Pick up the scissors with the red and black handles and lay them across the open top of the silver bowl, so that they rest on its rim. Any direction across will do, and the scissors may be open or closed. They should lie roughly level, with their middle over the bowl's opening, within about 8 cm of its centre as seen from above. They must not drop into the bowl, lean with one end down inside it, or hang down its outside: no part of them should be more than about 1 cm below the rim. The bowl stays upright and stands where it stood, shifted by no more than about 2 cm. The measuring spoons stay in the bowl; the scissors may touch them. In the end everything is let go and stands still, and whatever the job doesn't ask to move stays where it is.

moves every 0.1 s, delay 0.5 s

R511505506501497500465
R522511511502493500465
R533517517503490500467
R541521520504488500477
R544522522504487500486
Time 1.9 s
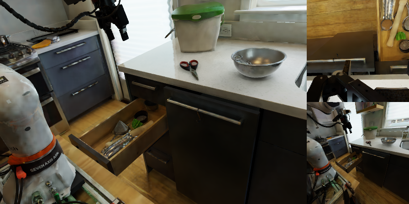C531 R469543422514599498434511574089e382470334

R545522523504486500495
R544520524504485500500
R544518526504484500500
R544518527504484500500
R543519528505484501500
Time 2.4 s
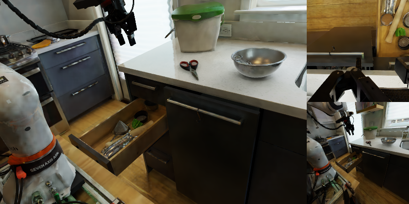C531 R476547426514599502429509570058e385468337

R543519529505484501500
R543521529506484501500
R544521529506483500500
R544522528506483500500
R544523527506483500500
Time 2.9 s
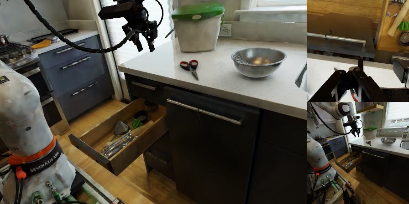C531 R490556432514599509418506557053e397464345

R545524527506482499500
R544523527506482499500
R544525527506482499500
R542524526506482499500
R539522524505484498500
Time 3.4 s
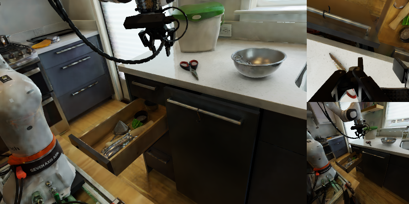C531 R505566441509598518408502539053e411464357

R532516519504488498500
R528513516504489498500
R524509513504490498500
R523507511504491498500
R521506509503492498500
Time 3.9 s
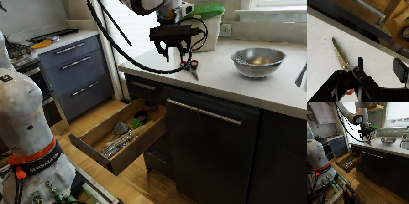C531 R517576448503596527402498519053e423466370

R518505508503493499500
R516504508503494499500
R514504508503494500500
R513503508503494500500
R512503508503494500500
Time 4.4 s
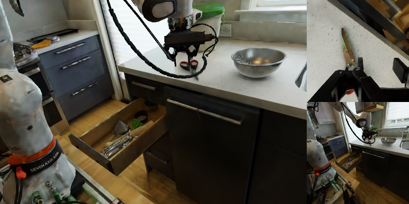C531 R524582452501595530400499506053e430470377

R509501507502496501500
R507499506502497501500
R504497505502498501500
R503496504502498501500
R503495504502498501500
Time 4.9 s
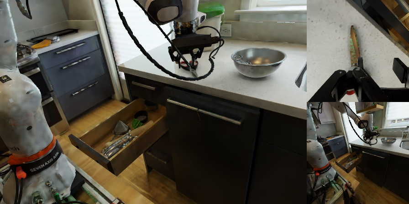C531 R528585453500595532400500500053e433472381

R503495504502498501500
R503496503
R502498502
hold
hold
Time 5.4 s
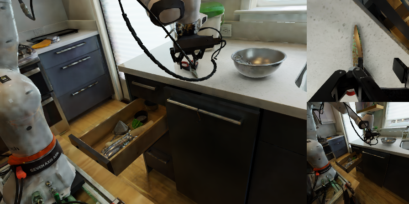C531 R529586454500595533400500499053e435473382

hold
hold
hold
hold
hold
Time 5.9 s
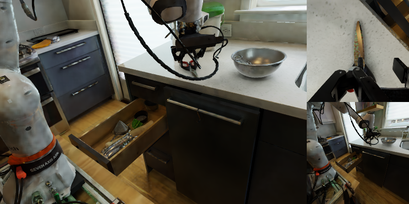C531 R530585455499594534400500497053e435473382

R501500502
R503502504
R504503506
R505504507
R506505508
R506505508
R506505509
R506505509
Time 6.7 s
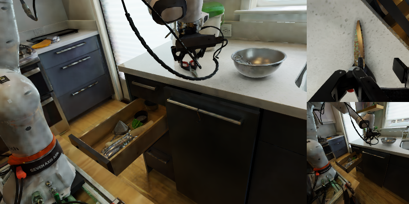C531 R530585455499594534400500497053e436473382

R506504508500499500500
R506504508
R506504508
R506504508
R506505508
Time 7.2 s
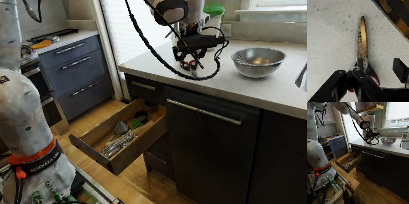C531 R532586458499594534400500497053e438475384

R506505508
R506505508
R506505508
R506506508
R505505508
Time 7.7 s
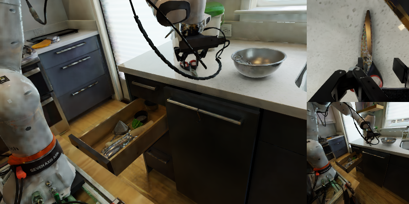C531 R534588461498594534400500496053e439477386

R505506508500499500500
R506506508
R506506507
R505507506
R505508506
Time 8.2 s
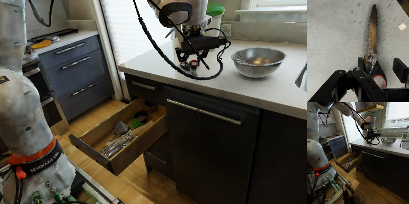C531 R535589463498594534400500496053e441479388

R504508505
R503508504
R503509503
R503508502
R503508501
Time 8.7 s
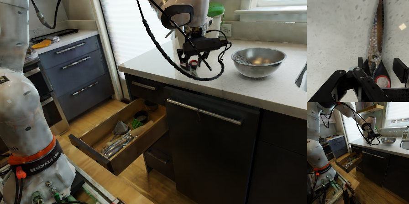C531 R537592466498594534400500495053e443481390

R503509501
R503509501
R504509502
R504508502
R505508502
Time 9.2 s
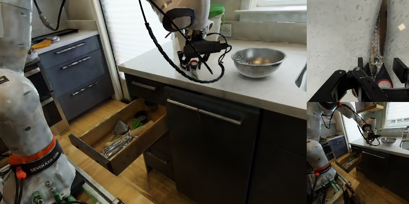C531 R537595466497594534400499495053e445482392

R505508502
R506508502
R506509502
R505511501
R505513501
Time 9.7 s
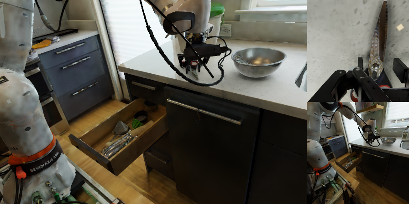C531 R536598466496594534400497494053e446483392

R505515501
R500500500500500500500
hold
hold
hold
